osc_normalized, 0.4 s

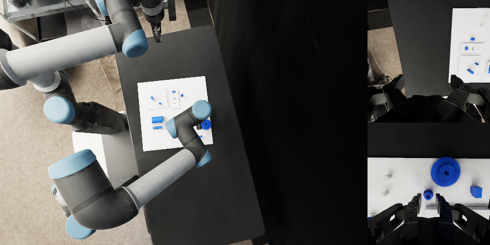R 598 82 53, 0 0 -100, -14 -99 0, 28. L 510 454 301, 0 0 -100, -15 -99 0, 85. Camera 500 -19 1081, 2 9 -100, 97 -25 0

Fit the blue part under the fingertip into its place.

[-0.005, 0.029, -0.075, 0.000, 0.000, 0.000, 0.34, 0.000, 0.000, 0.000, 0.000, 0.000, 0.000, -1.00]
